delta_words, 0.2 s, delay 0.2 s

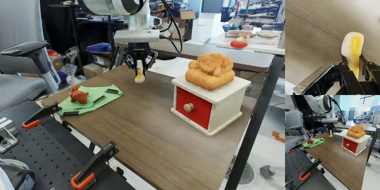R -22 271 606, 0 100 -1, -100 0 9, 24. Camera 325, -3 51 86, 100 5 0

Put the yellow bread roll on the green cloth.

R down 3 away 2 tipaway 0 close 24
